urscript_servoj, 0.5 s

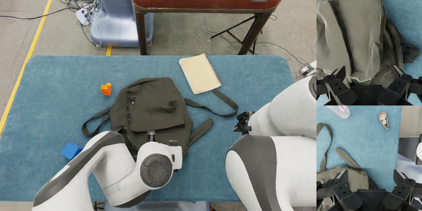R joints 1 -41 -1 -153 0 113 45, 329 -247 307, -1 1 -100, -100 -1 1, 85. L joints 13 -11 -51 -160 23 162 -15, 350 19 126, 30 9 -95, -95 1 -30, 85. Camera 216 -19 861, 39 1 -92, 1 -100 -1
servoj([0.0164, -0.7073, -0.0118, -2.6774, -0.0010, 1.9637, 0.7912]) # right
rq_move(0) # right
servoj([0.2300, -0.1909, -0.8903, -2.7941, 0.4007, 2.8354, -0.2603]) # left
rq_move(0) # left

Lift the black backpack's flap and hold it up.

servoj([0.4427, -0.0284, -1.0158, -2.7360, 0.7693, 2.8405, -0.5283]) # left
